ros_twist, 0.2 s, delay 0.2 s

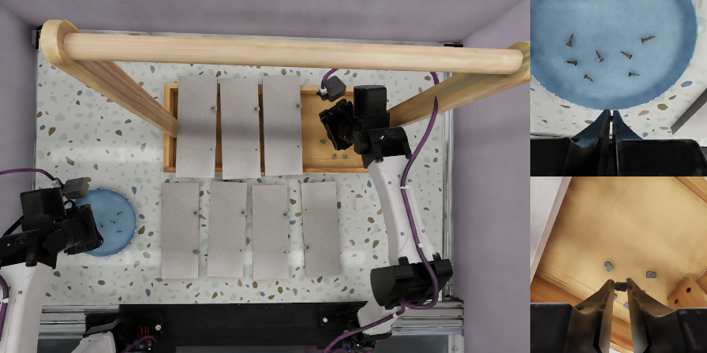R 491 -240 69, 33 25 -91, 52 -85 -4, 13. L 242 346 73, 3 1 -100, 19 -98 -1, 4. Camera 378 -20 900, 1 -6 -100, -2 -100 5

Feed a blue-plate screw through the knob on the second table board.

right_twist: {linear: {x: -0.046, y: 0.078, z: 0.034}, angular: {x: 0.02, y: 0.00, z: -0.05}}
right_gripper: {position: 0.007}
left_twist: {linear: {x: 0.017, y: -0.086, z: 0.014}, angular: {x: -0.30, y: -0.40, z: -0.50}}
left_gripper: {position: 0.000}
